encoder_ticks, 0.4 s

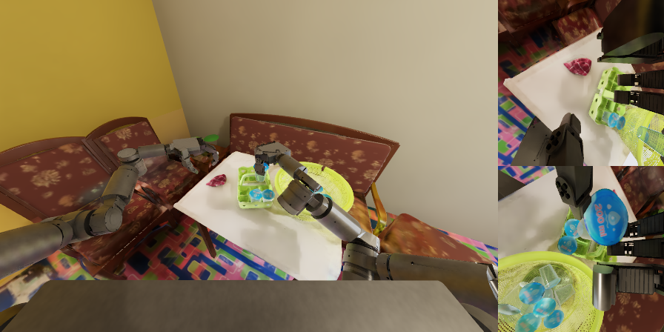R joints -64 108 -149 95 -40 -64 -139, 548 -68 248, -2 16 -99, -98 20 5, 43, tips -59 -65 137, -74 -124 140, -43 -128 131, -6 -90 64. L joints -137 -77 -100 48 -86 -81 -98, 587 220 234, -22 -14 -96, 78 -62 -9, 77, tips -58 70 138, -73 153 129, -54 185 130, -11 105 32. Torso joints 33. Base. Camera 55 -2 664, 78 0 -63, 0 -100 1
1325,3272,353,3133,1589,1320,471,43,-59,-65,137,-74,-124,140,-43,-128,131,-6,-90,64,488,1173,911,2595,1073,1125,935,77,-58,70,138,-73,153,129,-54,185,130,-11,105,32,33,0,0,2048

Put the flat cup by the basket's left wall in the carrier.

1269,3328,323,2924,1440,1455,627,43,-58,-65,137,-74,-124,141,-43,-128,132,-6,-90,64,488,1173,911,2595,1073,1125,935,80,-58,70,137,-72,152,129,-53,184,130,-11,105,32,33,0,0,2048
